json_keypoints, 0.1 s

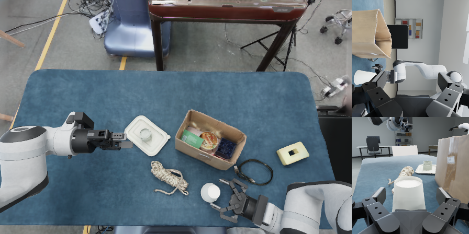R 284 -205 70, 41 90 -12, 91 -42 -2, 85. L 418 100 271, 2 -100 1, 0 1 100, 85. Camera 252 -42 870, 39 -1 -92, 2 -100 1
{"right": {"points": [234.4, -313.0, 84.1, 236.0, -182.8, 70.6, 331.3, -226.3, 68.7]}, "left": {"points": [416.0, 219.8, 270.5, 418.2, 100.2, 323.7, 418.6, 99.5, 218.9]}}

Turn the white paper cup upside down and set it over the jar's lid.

{"right": {"points": [218.8, -346.5, 114.9, 218.6, -216.1, 101.8, 314.5, -258.6, 98.4]}, "left": {"points": [416.0, 219.9, 270.5, 418.2, 100.3, 323.7, 418.5, 99.6, 218.8]}}
